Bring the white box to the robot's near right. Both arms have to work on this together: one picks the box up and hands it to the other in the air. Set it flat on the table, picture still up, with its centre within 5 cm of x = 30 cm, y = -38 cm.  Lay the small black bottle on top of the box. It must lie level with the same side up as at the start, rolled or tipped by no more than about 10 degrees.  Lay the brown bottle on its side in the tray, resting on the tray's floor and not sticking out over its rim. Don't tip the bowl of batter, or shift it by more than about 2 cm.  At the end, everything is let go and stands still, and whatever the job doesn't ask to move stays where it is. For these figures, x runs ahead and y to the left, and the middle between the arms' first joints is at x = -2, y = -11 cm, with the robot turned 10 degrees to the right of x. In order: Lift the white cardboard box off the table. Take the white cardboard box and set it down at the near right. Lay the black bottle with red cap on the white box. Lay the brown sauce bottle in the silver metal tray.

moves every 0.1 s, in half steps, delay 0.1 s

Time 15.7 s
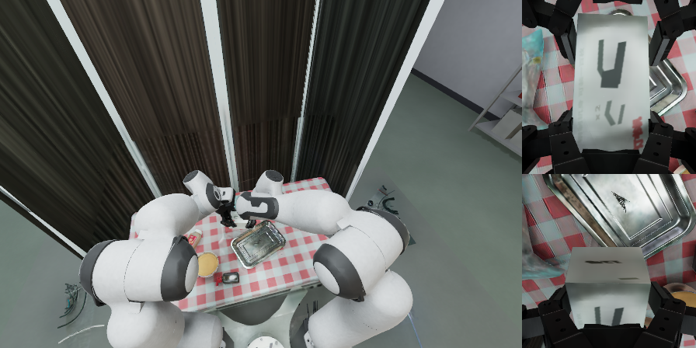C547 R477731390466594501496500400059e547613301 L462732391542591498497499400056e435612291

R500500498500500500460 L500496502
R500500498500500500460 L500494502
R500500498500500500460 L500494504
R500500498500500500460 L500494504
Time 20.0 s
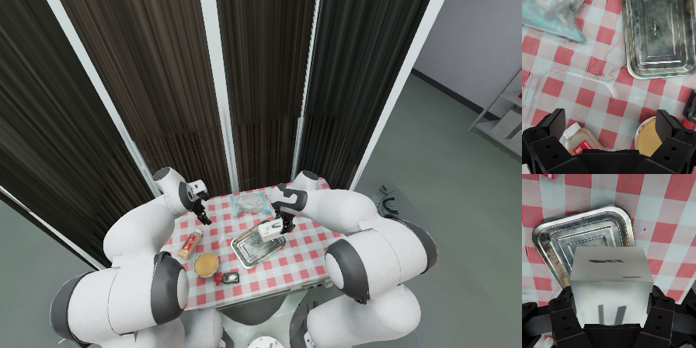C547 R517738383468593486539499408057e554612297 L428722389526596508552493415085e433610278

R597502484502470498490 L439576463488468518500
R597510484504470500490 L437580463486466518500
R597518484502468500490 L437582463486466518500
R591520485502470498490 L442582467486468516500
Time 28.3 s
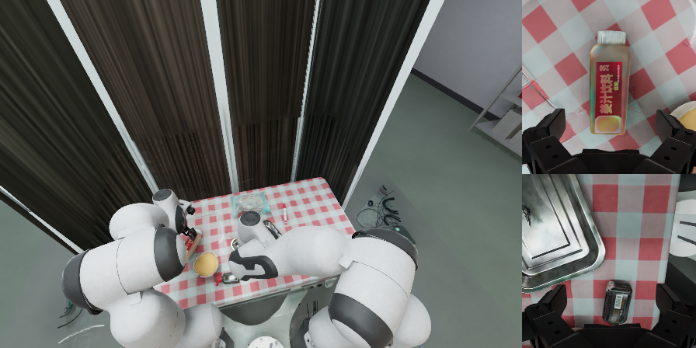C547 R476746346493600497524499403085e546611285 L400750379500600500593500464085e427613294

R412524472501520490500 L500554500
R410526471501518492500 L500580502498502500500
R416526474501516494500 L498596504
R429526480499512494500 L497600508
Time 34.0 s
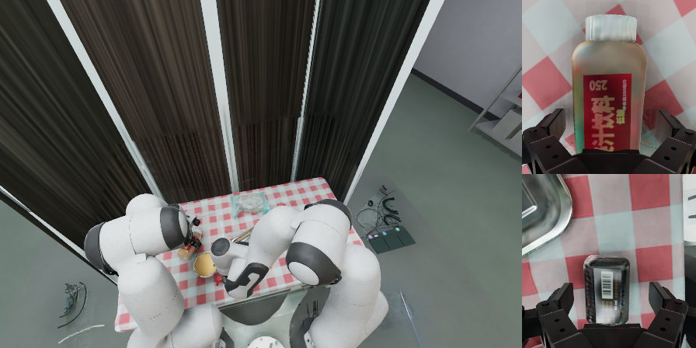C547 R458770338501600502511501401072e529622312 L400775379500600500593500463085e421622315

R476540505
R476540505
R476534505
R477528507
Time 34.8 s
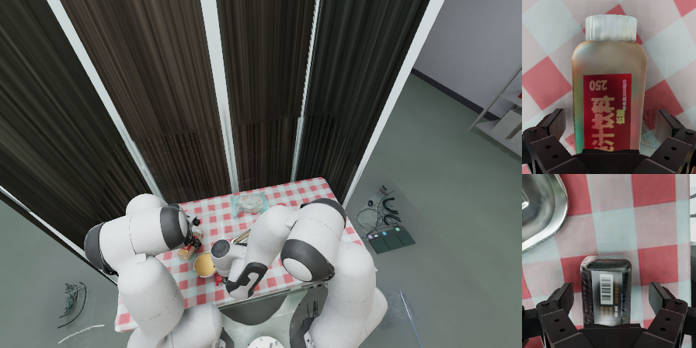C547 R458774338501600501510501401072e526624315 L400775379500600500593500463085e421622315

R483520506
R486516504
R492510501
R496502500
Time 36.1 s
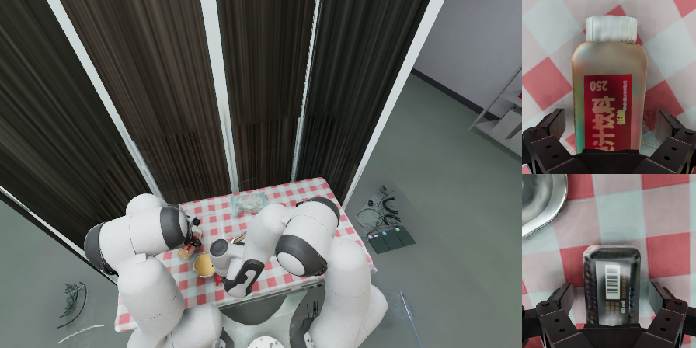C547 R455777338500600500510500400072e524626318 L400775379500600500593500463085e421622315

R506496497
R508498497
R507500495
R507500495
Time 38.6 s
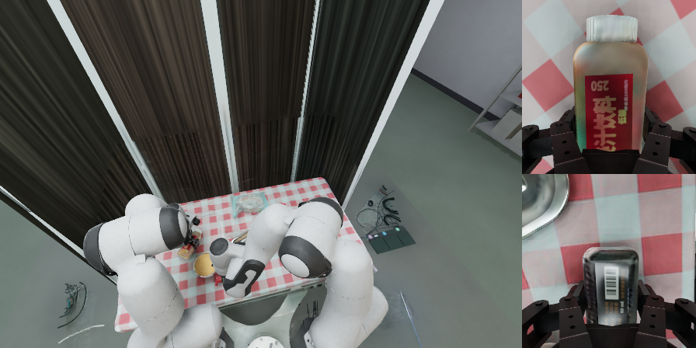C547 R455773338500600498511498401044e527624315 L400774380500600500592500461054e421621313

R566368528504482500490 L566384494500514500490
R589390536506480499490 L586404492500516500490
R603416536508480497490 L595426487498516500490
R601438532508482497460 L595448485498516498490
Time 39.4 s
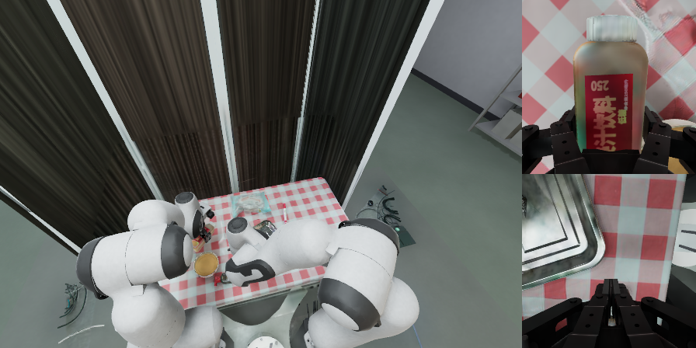C547 R474750346500600499530499405001e543612291 L420757382500600501584501446054e430614298

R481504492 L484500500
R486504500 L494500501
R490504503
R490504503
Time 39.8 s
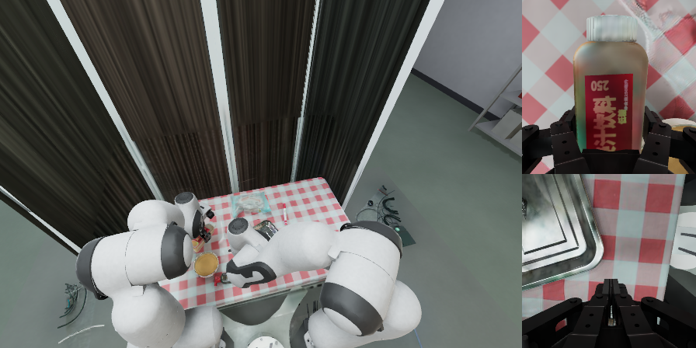C547 R474750345500600500531499405001e543612289 L419757381500600501584501446054e430614298

R491504505
R484502502498504500540
R478500501498506500540
R459496495498512502540
R442492487498516500540
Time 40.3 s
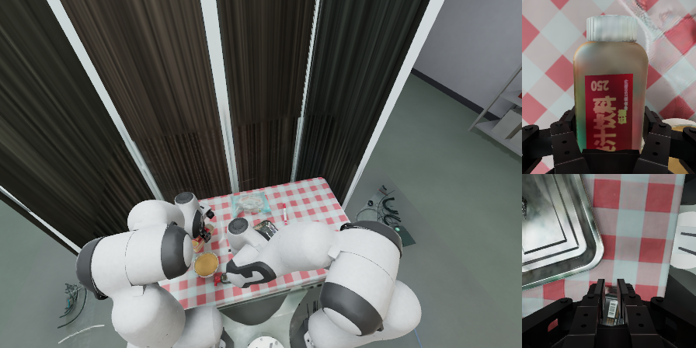C547 R474750345500600500529500404025e543612290 L419757381500600501584501446054e430614298

R419494478498522500540
R402498472498526500540
R402506472498526500536
R410514475498524498524
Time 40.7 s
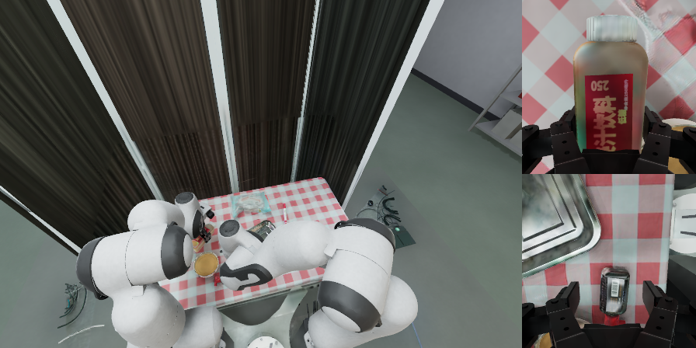C547 R463748341499600500518501402073e541613293 L419757381499600501584501446054e430614298

R434520484498518498512
R451522492496514498500
R469518498498508498500
R478512503
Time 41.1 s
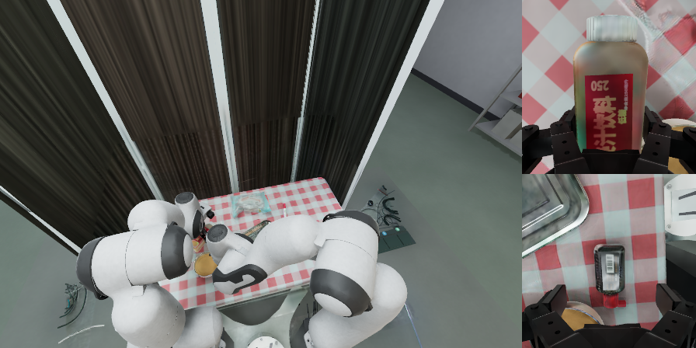C547 R456751339499600499511499401085e538614298 L419757381499600501584501446054e430614298

R484506504
R486502504
R489500505
R488500503
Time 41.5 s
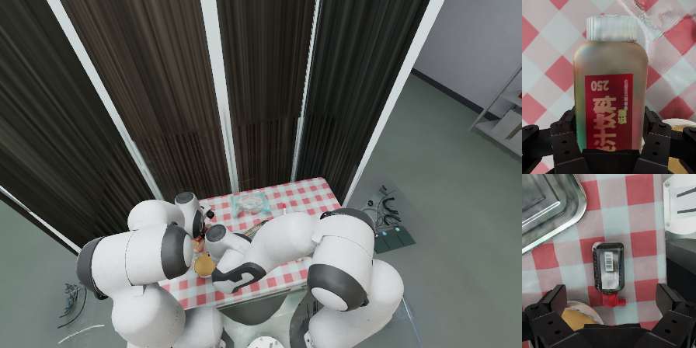C547 R455751339499600499511499401085e537615300 L419757381499600501584501446054e430614298

R490502503
R492504501
R496504500
hold
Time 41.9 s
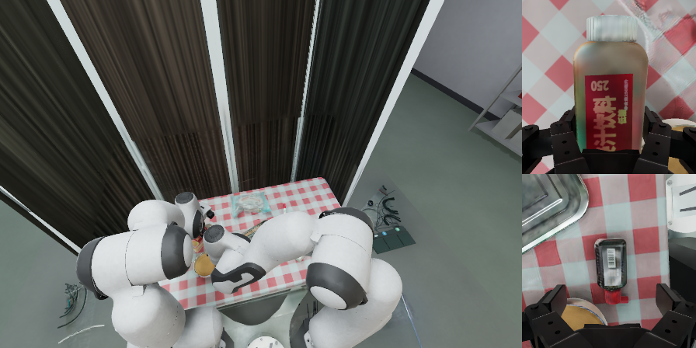C547 R454751339499600500510500400085e537615300 L419757381499600501584501446054e430614298

hold
hold
hold
hold
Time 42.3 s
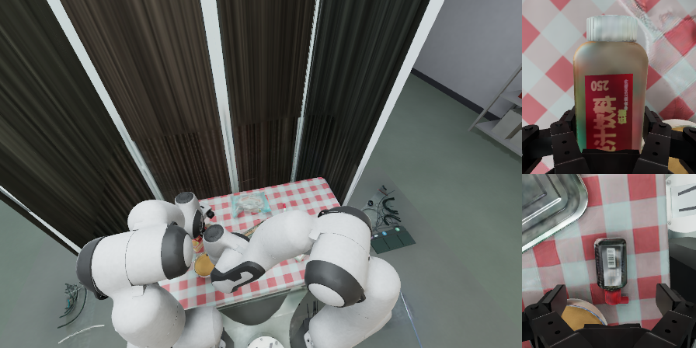C547 R454752339500600499510499400085e536615301 L419757382500600501585501447054e430614298

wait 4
R500524498500498500487
R496550498500494500487
R496578497498494500487
R491596495
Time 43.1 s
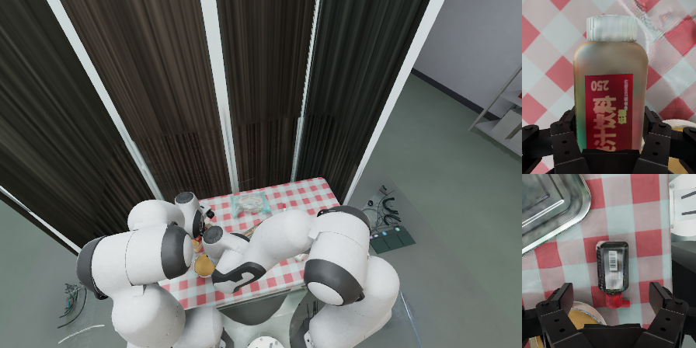C547 R455755340502600501512501401072e535617304 L419757382500600501585501447054e430614298

R487598493495498505500
R485588494495500507500
R483562496497500506500
R482546498497502506500
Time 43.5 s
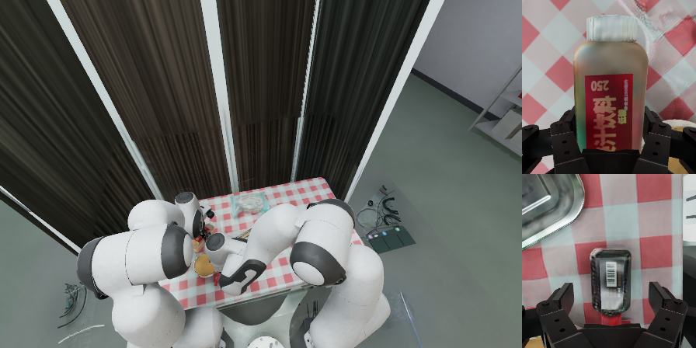C547 R455768339502600500514499401072e530621312 L419757382500600501585501447054e430614299

R482534500
R484528502
R486528502
R486528500
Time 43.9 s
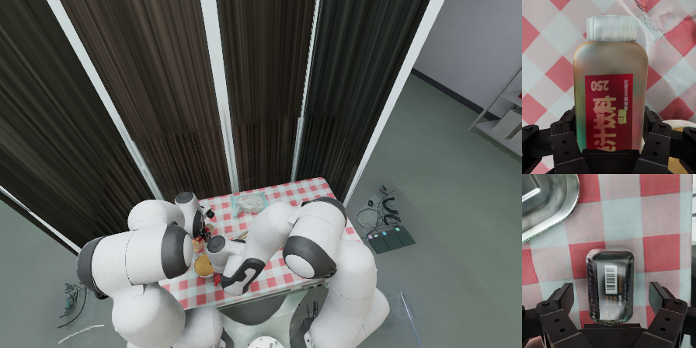C547 R455772339502600499513499401072e527624316 L419757382500600501585501447054e430614299

R486528500
R486528500
R486526500
R486520500
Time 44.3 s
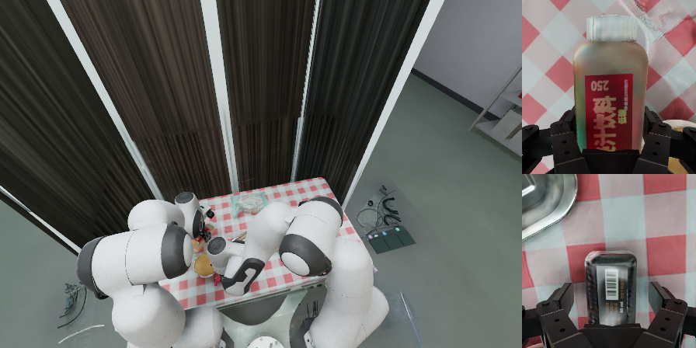C547 R455775339502600499513499401072e526625318 L419757382500600501585501447054e430614299

R486514500
R486508500
R486506500
R490504499
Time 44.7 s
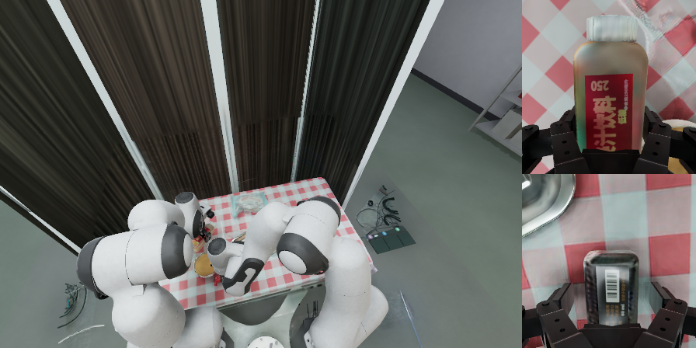C547 R454776339501600499513499401072e525626319 L419757382500600501585501447054e430614299

R494504499
hold
hold
hold
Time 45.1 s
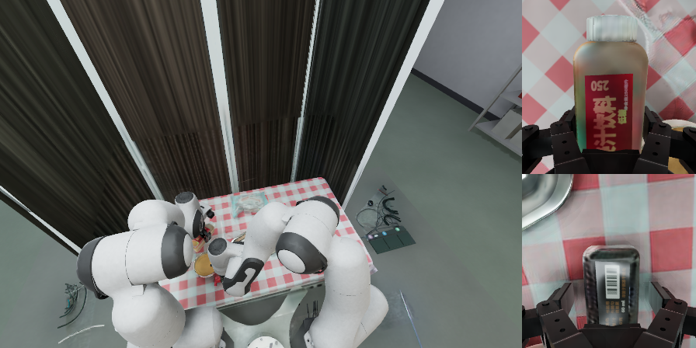C547 R453777339499600499513499401072e524627319 L419757382500600501584501447054e430614299

hold
hold
R502498500502500500460
R502498500502500500460
R502498500500500500460
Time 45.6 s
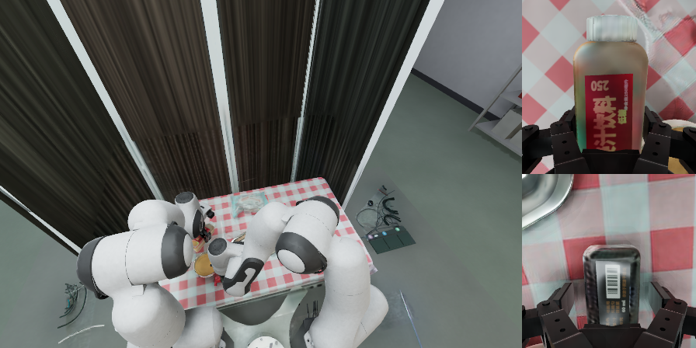C547 R453777339499600499513499401057e524627319 L419757382500600501584501447054e430614299

R502498500500500500460
R504504498498500498460
R506504499498500498460
R504504500498500498460
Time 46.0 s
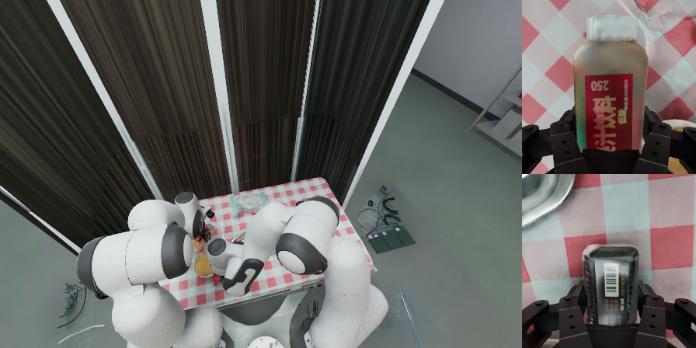C547 R452776339499600500513500401044e524627319 L419757382500600501584501447054e430614299

R504502500
R504502500
R504502500
R504502500
R508488499
R512474501
R522446501500496498490
R533418504500494500490
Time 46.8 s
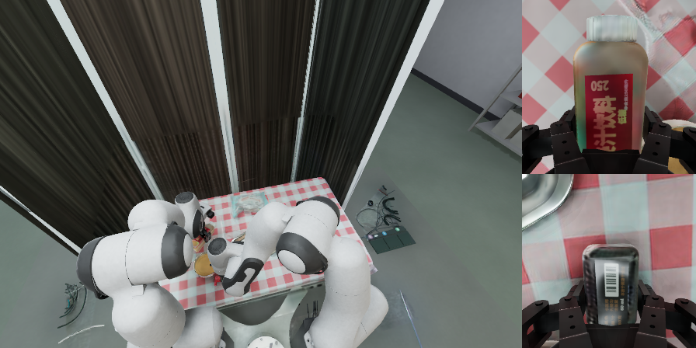C547 R453776339500600498512498401044e526626318 L419757382500600501585501447054e430614299

R535404508504492500490
R552392512506488499490
R570390514510484499490
R576398513510482499490
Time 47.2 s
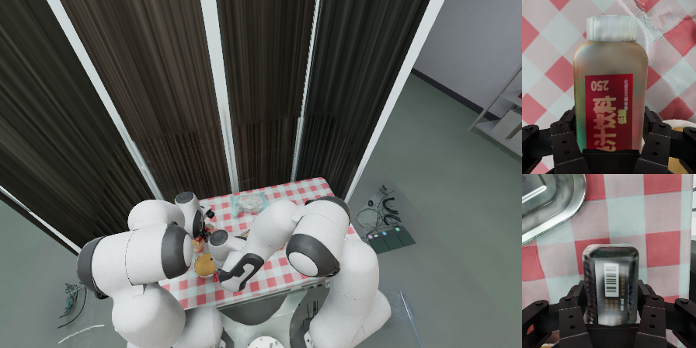C547 R455767340499600495514495401044e531622315 L419757382500600501585501447054e430614299

R591410519510480499490 L506498497
R601422522510480497490 L512496497
R604434524510480497490 L516494496
R608444527510478497490 L532492496500502500490
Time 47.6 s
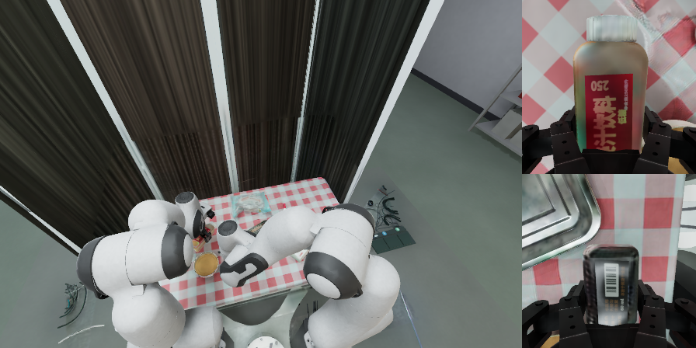C547 R466755344498600495524495403044e539615302 L420757382500600501584501446054e430614299

R610450527510478497490 L544488495500504500490
R610454529510478497490 L554484494500506500490
R612458531510480499490 L568482494500508500490
R612460531510480499490 L576478493500510500490
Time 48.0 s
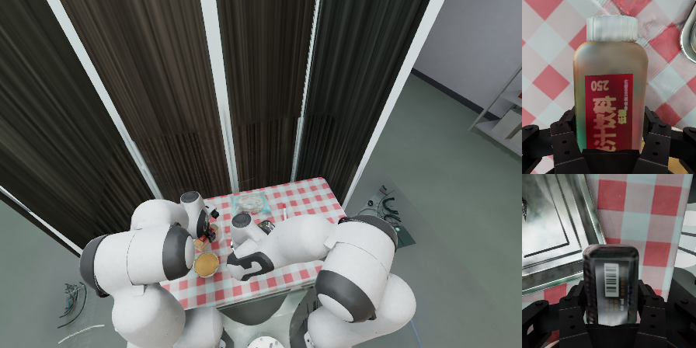C547 R479751349499600495534496406044e544612292 L427757382500600500583500444054e431614299

R610462529508480499490 L580476492500510500490
R610466529508480499490 L584476494502512502490
R610468529508480499490 L586476494502514502490
R608470527508480499490 L584478494502514502490
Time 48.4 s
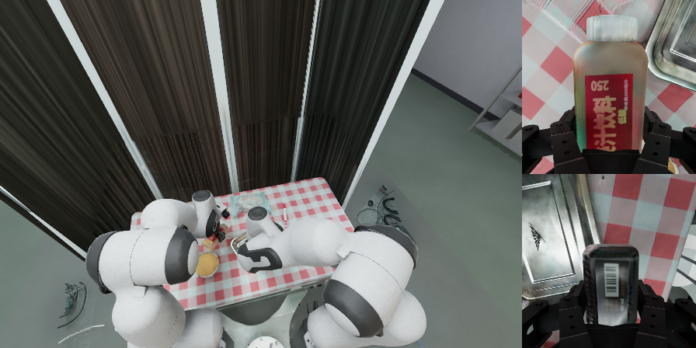C547 R493749355499600496543497410044e547611286 L440756382501600499579499439054e434614298

R608472525506480499490 L584482494502516502490
R606472524506478499490 L584484494502516502490
R604474524506478499490 L582488496502516502490
R604476526506478499490 L584496498502516502490
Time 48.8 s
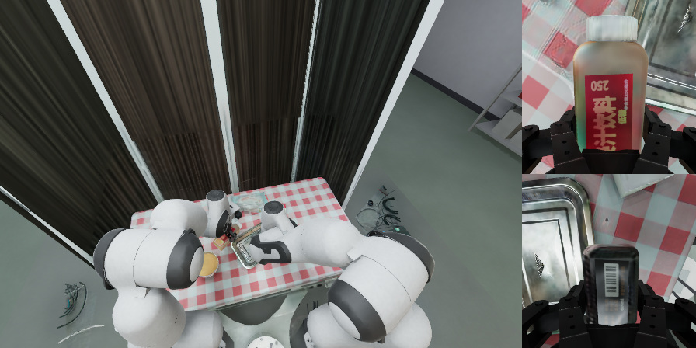C547 R507748361499600496551497414044e550611284 L454755382501600499574499433054e437614298

R606480526506478499490 L585502500500518502490
R606482526508478497490 L583510502500518502490
R606486526508478497490 L581522504500518502490
R606488526508478497490 L577532507500518502490
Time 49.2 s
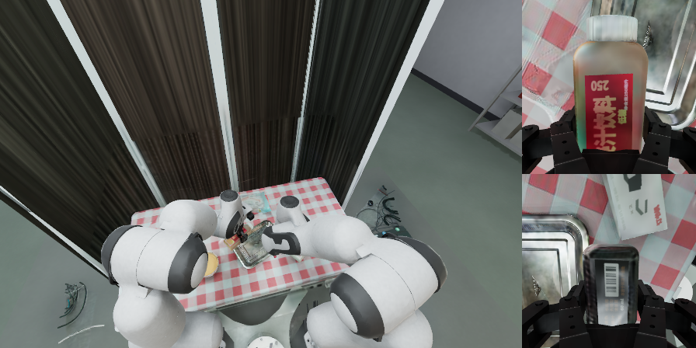C547 R521748366498600496559498419044e553611284 L467755381502600500568499427054e439614299

R602490524508476497490 L574538509500518504490
R598504524508476497490 L568550514502518504490
R594516525508476497490 L566558516502516504490
R583526524508478497490 L558560515502514502490
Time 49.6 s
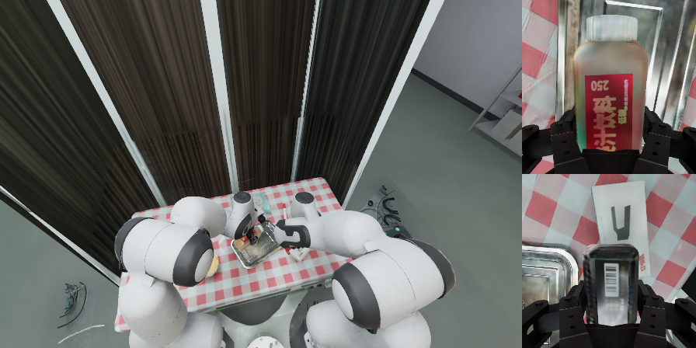C547 R535749370498600496566499425044e555610286 L478760380501600499562498422054e442617306

R563542521506482497490 L544560515502512502490
R542550515506486497490 L530556515504510502490
R526550511506488497490 L518548514504508502490
R517544508504490498490 L510538513504508502490
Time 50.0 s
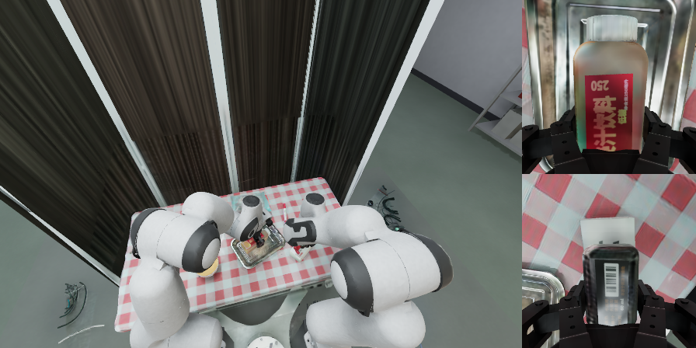C547 R543755372498600497570499429044e555611292 L485767380501600498559497420054e444621313

R515534506504490498490 L506530513504506503490
R513520508506492497490 L504522514506506503490
R511514511506492497490 L501520512506504503490
R507510511508494499490 L501518510506504503490
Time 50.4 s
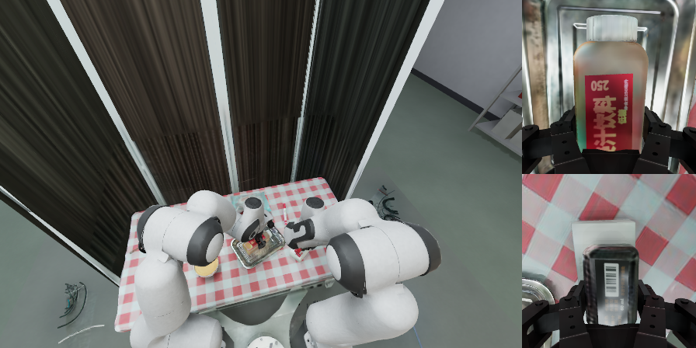C547 R544760372499600496572498430044e555612299 L487771381501600497558497419054e445623317

R505510511506494499490 L499520510506504503490
R505512509506494499490 L497520510506504501490
R505512509506494499490 L497520510506504501490
R505508509506494499490 L497518510504504502490
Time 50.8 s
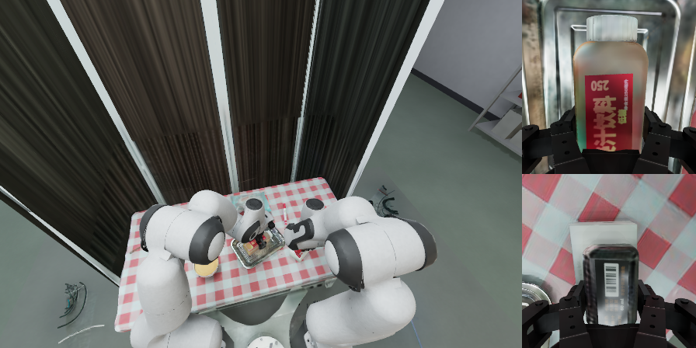C547 R544763372499600497572498430044e555612301 L487772381501600498558497419054e445624318

R505504509506494499490 L497514510504504503490
R505502509506494499490 L497510510504506503490
R505502509506494499490 L497508510506506503490
R505502509506496499490 L497506508506504503490
